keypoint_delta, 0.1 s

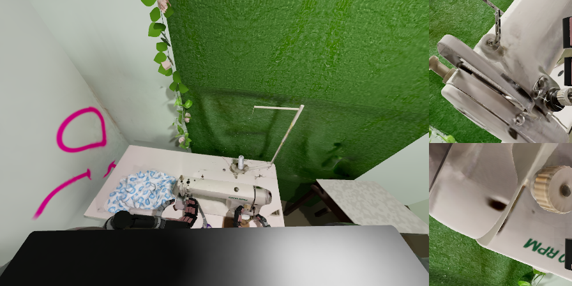R 208 857 225, -11 80 59, -82 -41 41, 61, tips -27 91 162, -14 159 184, -20 183 161, -27 193 126. L -197 838 287, -19 76 62, -98 -9 -20, 59, tips -24 -97 159, -14 -165 176, -27 -182 148, -30 -196 117. Base. Camera 972, 0 76 65, 100 0 0

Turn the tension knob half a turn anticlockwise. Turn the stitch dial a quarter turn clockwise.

R506497500496499500504502497t500500500i504503503m504504503 L497495501504502500496501499t499500500i503497502m499501500r500501500 B500500500
